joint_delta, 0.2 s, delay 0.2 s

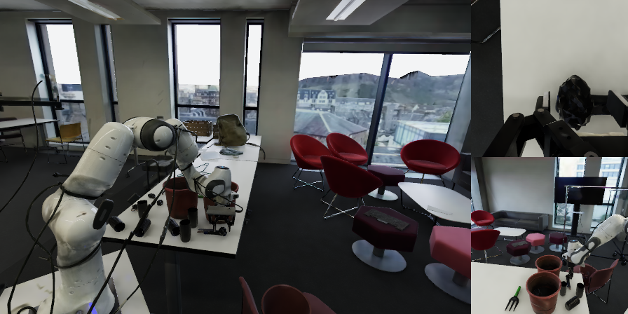R joints 16 35 -2 -113 2 147 -38, 592 143 37, -1 -1 -100, -78 63 -1, 64. Camera 38 -740 735, 56 78 -28, 82 -57 3

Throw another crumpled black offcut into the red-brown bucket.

R492517507520506500481445
